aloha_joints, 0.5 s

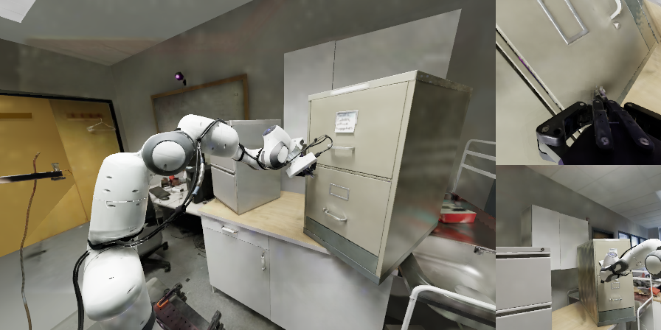R joints -15 16 -11 -96 -11 158 -40, 730 -344 383, 61 -40 -69, -19 76 -62, 0. Camera -86 -495 639, 81 54 -24, 54 -84 -5
[-0.255, 0.288, -0.195, -1.677, -0.189, 2.763, -0.700, 0.00]

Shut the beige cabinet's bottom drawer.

[-0.285, 0.368, -0.178, -1.569, -0.163, 2.760, -0.754, 0.00]
